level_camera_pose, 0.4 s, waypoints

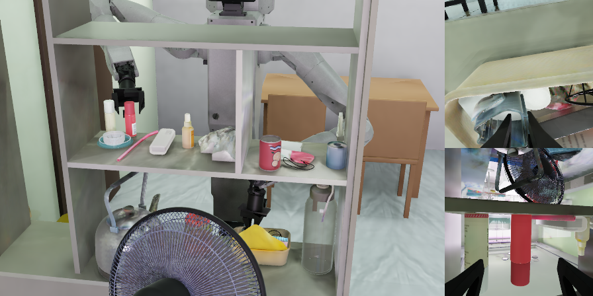R -330 610 1861, 16 39 -91, 98 1 18, 70. L 101 995 1674, -10 98 -17, 95 5 -32, 15. Camera 1066, 0 37 93, 100 0 0
R418653715516539409598501518070 L525749669490598483595505468015

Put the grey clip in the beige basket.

L526743670490598482595504469016
